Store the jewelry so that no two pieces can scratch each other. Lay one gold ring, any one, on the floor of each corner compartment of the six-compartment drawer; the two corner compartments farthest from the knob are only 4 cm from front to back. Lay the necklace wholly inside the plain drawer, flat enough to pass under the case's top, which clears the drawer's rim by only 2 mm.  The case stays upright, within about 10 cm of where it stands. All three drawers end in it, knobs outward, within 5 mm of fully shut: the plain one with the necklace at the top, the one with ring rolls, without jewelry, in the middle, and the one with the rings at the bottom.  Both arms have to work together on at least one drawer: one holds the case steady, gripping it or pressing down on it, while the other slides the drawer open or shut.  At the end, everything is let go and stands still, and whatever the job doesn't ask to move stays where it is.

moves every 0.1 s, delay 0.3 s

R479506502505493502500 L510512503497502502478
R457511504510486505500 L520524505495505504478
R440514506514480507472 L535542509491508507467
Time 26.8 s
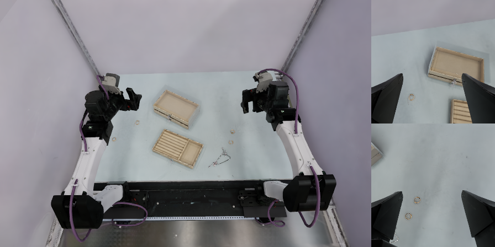C559 R565680390479552583596497526087 L436663390530519593595490471086

R432504509518478510472 L542555512488510510482
R433491514522478512460 L544558514488510512480
R433488516522479513473 L544556516490509513491
R430492516521478513460 L540551515493508513494
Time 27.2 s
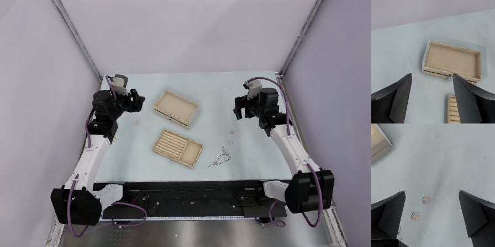C559 R555690388469552579593498538069 L443671391536527589593490465054

R427496515519477513471 L539545516495508513500
R425496513519477514472 L532533516498507511500
R425494512519477515487 L527522517501505509500
R426491510520477516500 L519505517504503506500
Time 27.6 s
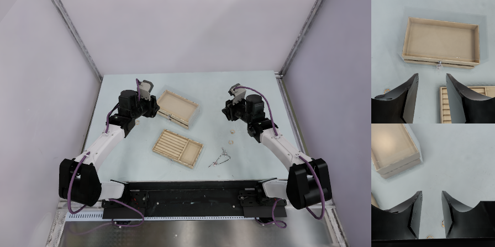C559 R536695391448538577583500556021 L459692393542547578589494455040

R427489509520478516500 L515491518507502503500
R435487507519480515500 L510481517509501501500
R441483506518482514500 L507479516509501499500
R455474506517486513500 L505480514508500499500
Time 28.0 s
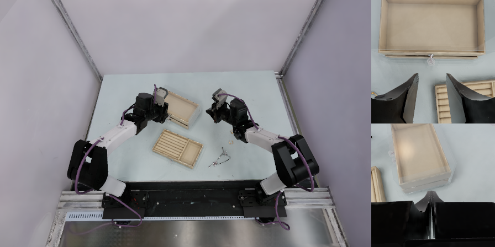C559 R515702393430526567569501572000 L466707393541559570586499449040

R464466508516489512500 L505480513507500499500
R477464506514493510500 L505481513507500499500
R484467504511495508500 L505481512507501498500
R488474502508496507500 L505484510506501498500
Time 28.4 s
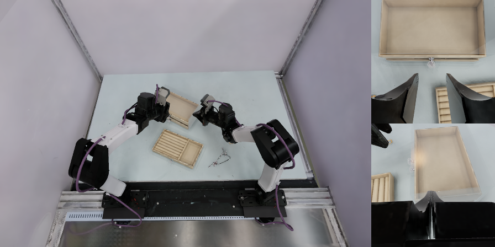C559 R500708394419516557558501582000 L467707394541558570586501449040

R490478502506496505500 L503490506504500499500
R490480502505497505500 L502495503
R491482502505497504500 L501498501
R492484502504498504500
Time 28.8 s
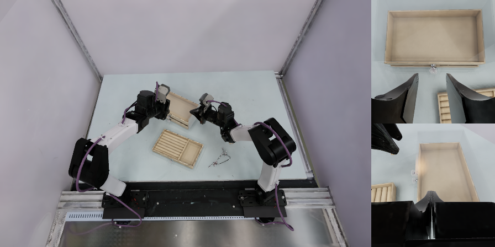C559 R498704395417508555556498583000 L468703397542554573586503449040

R495490500503498502500
R498497500
hold
hold
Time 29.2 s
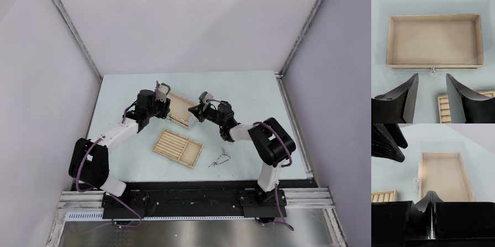C559 R496700395416503554554497584000 L468701398542553574586504449040

hold
hold
hold
R497502507499502499500 L500523501494500502500
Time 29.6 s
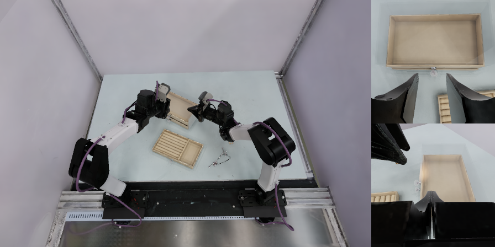C559 R495699395415503553553496585000 L468702398542553574586504449040

R494503513498504499500 L501545503488501504500
R491504519498506499500 L501565504484501506500
R491509520496507498500 L501571503482501507500
R492512522495508497500 L503555503486501506500
R494512523494509497500 L505537507491501503500
R494512523494510497500 L507517509496501501500
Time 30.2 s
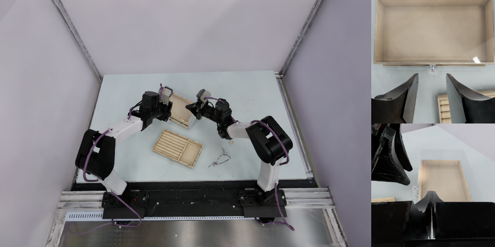C559 R492698398415501553553496584000 L468716399539563567586502449040

R495512522494510497500 L506508510
R494513522494510497500 L505502506
R495513522494510496500 L502500503
R495513522494510496500
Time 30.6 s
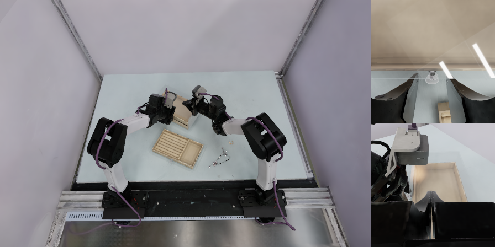C559 R488699405418503558558497582000 L469729401536571560586500448040

R496513521494509496500
R495513521494509497500
R496514521494509497500
R499513515495508497500
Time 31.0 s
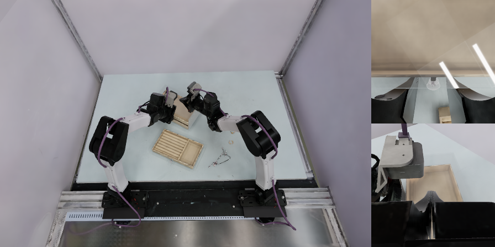C559 R485700411422506562562497578000 L470729402536571560586500448040

R502511508496506497500
R504516503495505497500
R504520502495504497500
R504523501494503496500
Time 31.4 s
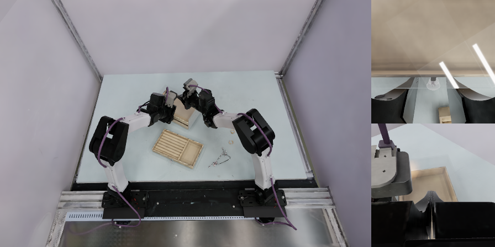C559 R482702416425508566566498575000 L470729402536571560586500448040

R504525501493503494500
R505523500492503493500
R505520500492503492500
R505520499492503492500
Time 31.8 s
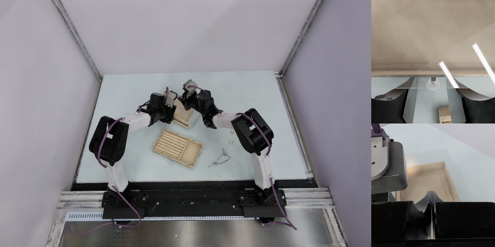C559 R482705416426512567567499574000 L470729402536571560586500448040

R505521499492502491500
R505519499494502493500
R505515499496502494500
R505515499497502495500
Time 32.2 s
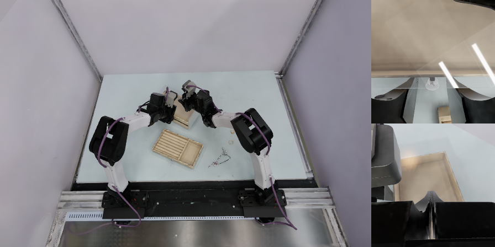C559 R483709416428519566568501574000 L470729402537571560585500448040

R505515499497502495500
R505515499497502495500
R505515499497502495500
R505514499497502495500
R505514499497502495500
R505514498497502496500
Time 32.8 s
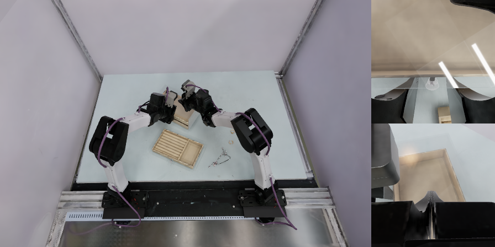C559 R483710416428521566568501574000 L470729402537571560585500448040

R505514498496501496500
R505514498496501497500
R505513498496501497500
R505513497496501497500
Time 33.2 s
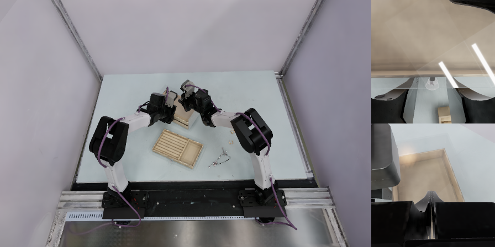C559 R483710416429522567568499573000 L470729402537571560585500448040

R505513497496501497500
R505513497496501497500
R504512498497501498500
R504511498497501498500
R503511497497500498500
R503511497497500498500
R503511497497500498500
R502511497497500498500
R502511496497500498500
R502511496497500498500
R502511496497500498500
R503511497497500498500
R503511497497500498500
R503511496497500498500 L500500500500500500460
R502512496496500497500 L501499501500500500460
R503515495496500496500 L496499493501501500475
R503517495495500496500 L491498485501501499483
R503516496495500496500 L482498472501501500483
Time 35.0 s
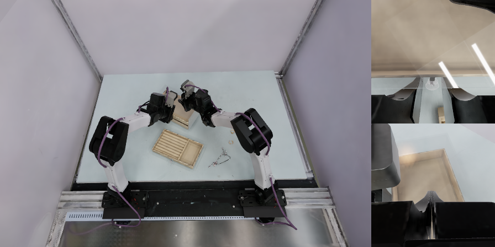C559 R483710416429522567568499573000 L470729402537572559585500448022

R503515496495500496500 L476499459500501500483
R503515496495500496500 L472499454
R503515496495500497500 L472499454
R503515496495500497500 L475499459
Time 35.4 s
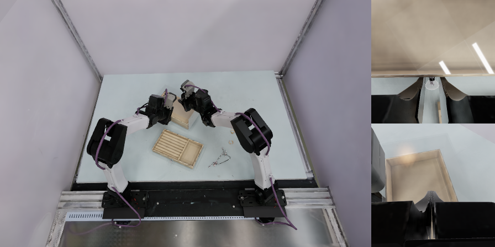C559 R483710416429522567568499573000 L468729398536572560585500448018

R503515496495500497500 L478498464
R502512496496500498500 L483498473
R501509497497500499500 L485497478
R500491498502500503500 L489498485
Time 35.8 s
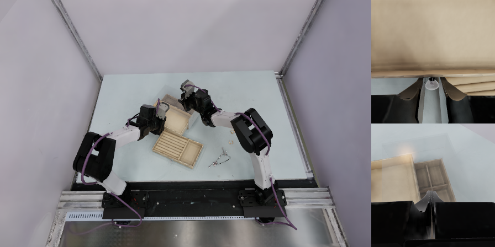C559 R483710417429522567568499573000 L460729384536573559585500448018

R498474499507500508500 L492498489
R498463499511500511500 L495498494
R498453499513500513500 L497498497
R497455499511499512500 L498499498
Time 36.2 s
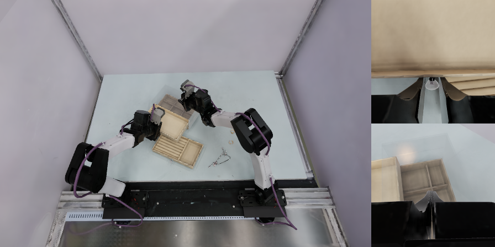C559 R483710417429522567568499573000 L456729377536573558585500448018

R495457499510498510500 L498499499
R497457492510495510500 L498499499
R499456486511493511500 L498499499
R501457480511491511500 L499498499
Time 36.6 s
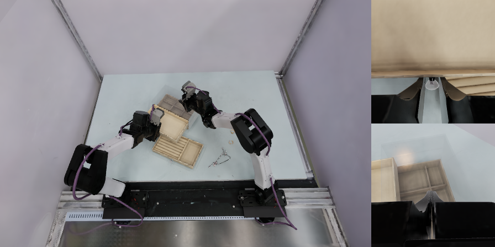C559 R484710416430519568569498572000 L455728376536573558585500447018

R502457479511490511500 L500498501
R502457478511489511500 L501497502
R502458477511488511500 L501497504
R501458476511488511500 L501497503
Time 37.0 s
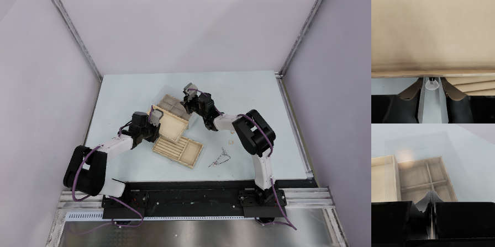C559 R486710413429518568569498573000 L454729375537573558585499447018

R501459476511487511500 L501498502
R501459476511487511500
R501459475511487511500
R501460475511487510500
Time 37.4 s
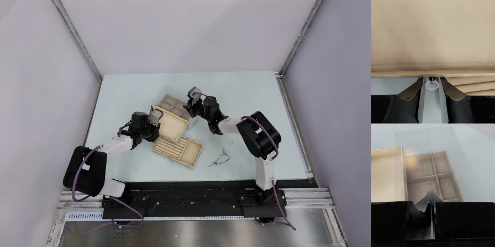C559 R489710407425517564565499576000 L455728376538572559585499447018

R501461474512487510500
R502462475511487510500
R503463475511488510500
R501464482510490509500
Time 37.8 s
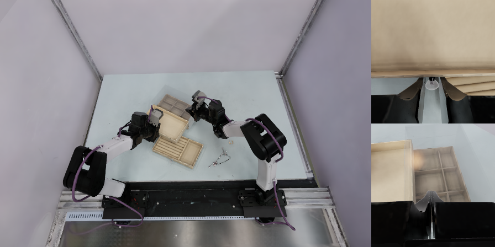C559 R493710401422516560561500579000 L455728376538572559585499447018

R498465488510492508500
R494465494510493508500
R494465495510494508500
R494473495508494507500
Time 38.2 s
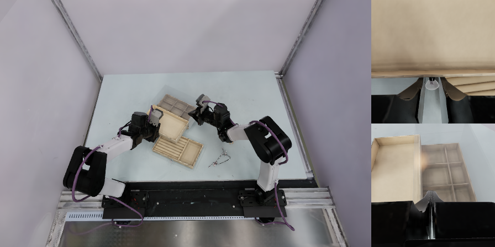C559 R496710395419514556557500582000 L455728376538572559585499447018

R494481495506494506500
R494490495504494504500
R495498495502494502500
R496504494500494499500
R497510493498494496500
R497510494497494495500
R496509495497495495500
R496509495496495496500
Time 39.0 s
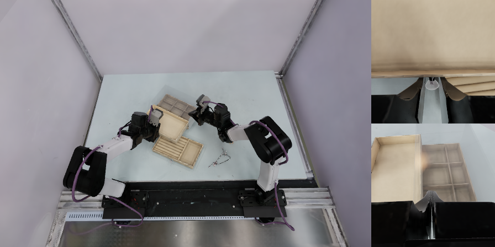C559 R496710395418514556556499583000 L455728376538572559585499447018

R497509493496495497500
R498509493495496498500
R498509492495496498500
R498509492495496499500
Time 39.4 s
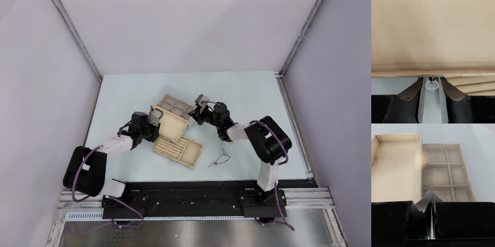C559 R495710396418515555555497583000 L455728376538571559585499447018

R498509492495496499500
R498509492496496499500
R498509492496496499500
R498509492495496499500
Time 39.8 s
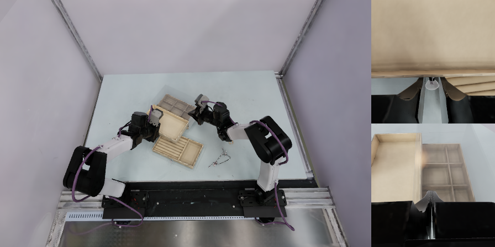C559 R495710396418516555555497584000 L455728376538571559585499447018

R498509492496496499500
R498509492496496499500
R498509492496496499500
R498509492496496499500
R498509492496496499500 L499499498500499501490
R498509492496496499500 L499498496
R498509492496496499500 L499498496
R498509492495496499500 L499500496
R498509492496496499500 L499503495
R498509492496496499500 L499504495
R498509492495496499500 L499500496499500500490
R498509492495496499500 L500497496500500500490
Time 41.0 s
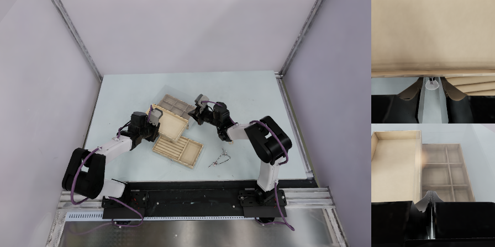C559 R495710396418516555555497584000 L454727376537570561585501447018

R498509492496496499500 L500493496502500499490
R498509492496496499500 L500492496502500498490
R498509492495496499500 L500491496502500498490
R498509492496496499500 L500492496502500498490
R498509492495496499500 L500496497
